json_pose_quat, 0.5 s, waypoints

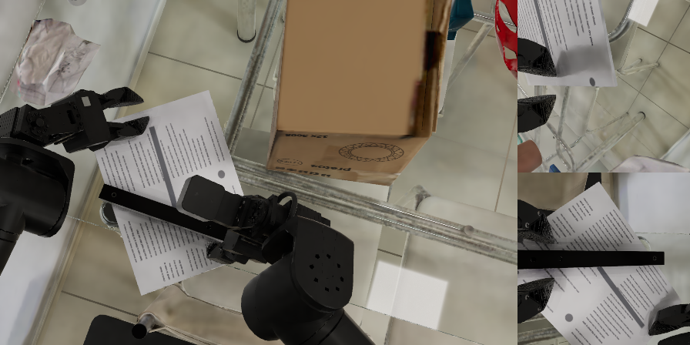R 370 23 38, 3 44 -90, 100 -4 1, 45. L 525 212 20, 54 -34 -77, 77 56 29, 23. Camera 235 -85 1010, 24 7 -97, 29 -96 0
{"right": {"position": [0.370, 0.023, 0.038], "rotation": [0.153, -0.702, -0.676, -0.166], "gripper": 0.045}, "left": {"position": [0.525, 0.212, 0.020], "rotation": [0.338, 0.466, 0.817, -0.016], "gripper": 0.023}}

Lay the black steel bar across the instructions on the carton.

{"right": {"position": [0.369, 0.023, 0.027], "rotation": [0.153, -0.701, -0.677, -0.166], "gripper": 0.000}, "left": {"position": [0.524, 0.212, 0.020], "gripper": 0.000}}
